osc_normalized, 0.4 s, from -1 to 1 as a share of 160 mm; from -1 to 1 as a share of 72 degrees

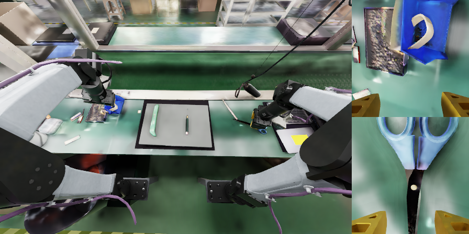R 312 -394 41, 7 -4 -100, -94 34 -8, 35. L 351 350 154, 19 40 -89, 9 -91 -39, 50. Camera 68 -3 561, 45 3 -89, 2 -100 -2

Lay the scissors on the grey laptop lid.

[0.004, 0.003, -0.149, 0.024, 0.053, -0.036, 0.23, 0.000, 0.000, 0.000, 0.000, 0.000, 0.000, -0.07]
